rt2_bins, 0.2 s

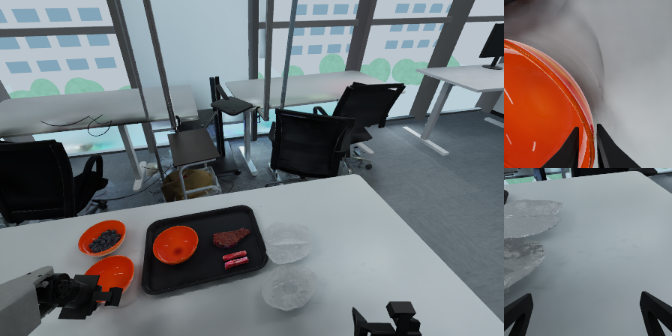R 441 -235 139, 92 1 -38, 0 -100 -3, 89. L 514 503 51, 34 -1 -94, -94 1 -34, 14. Base. Camera 154 58 775, 81 0 -58, 0 -100 0

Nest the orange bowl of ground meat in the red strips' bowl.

0 128 128 128 128 128 128 3 127 127 127 128 129 128 255 128 128 128
